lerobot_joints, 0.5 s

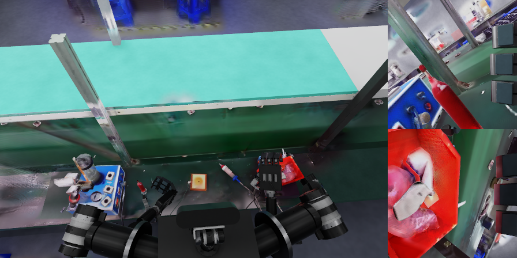R joints -82 48 -6 -119 -109 117 56, 340 -378 198, 40 -40 -82, -54 62 -56, 57, tips -109 -61 134, -119 -124 135, -94 -144 136, -70 -161 128. L joints 85 55 -5 -121 38 76 26, 293 270 89, 63 78 -1, 78 -63 0, 56, tips -111 61 134, -117 124 136, -93 143 134, -69 162 127. Camera -154 39 1380, 55 -3 -84, -8 -100 -1
{"right_j1.pos": -82.2, "right_j2.pos": 47.9, "right_j3.pos": -6.1, "right_j4.pos": -118.9, "right_j5.pos": -109.0, "right_j6.pos": 117.3, "right_j7.pos": 56.1, "right_grip.pos": 50, "right_thumb_x.pos": -108.5, "right_thumb_y.pos": -60.6, "right_thumb_z.pos": 134.2, "right_index_x.pos": -118.7, "right_index_y.pos": -123.9, "right_index_z.pos": 135.1, "right_middle_x.pos": -94.4, "right_middle_y.pos": -143.6, "right_middle_z.pos": 135.7, "right_ring_x.pos": -69.7, "right_ring_y.pos": -161.2, "right_ring_z.pos": 128.1, "left_j1.pos": 84.7, "left_j2.pos": 55.4, "left_j3.pos": -5.3, "left_j4.pos": -121.3, "left_j5.pos": 38.1, "left_j6.pos": 75.6, "left_j7.pos": 25.7, "left_grip.pos": 49, "left_thumb_x.pos": -110.9, "left_thumb_y.pos": 60.9, "left_thumb_z.pos": 134.2, "left_index_x.pos": -117.5, "left_index_y.pos": 124.0, "left_index_z.pos": 135.9, "left_middle_x.pos": -93.0, "left_middle_y.pos": 143.1, "left_middle_z.pos": 134.4, "left_ring_x.pos": -69.2, "left_ring_y.pos": 161.8, "left_ring_z.pos": 127.2}

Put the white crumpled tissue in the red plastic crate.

{"done": true}
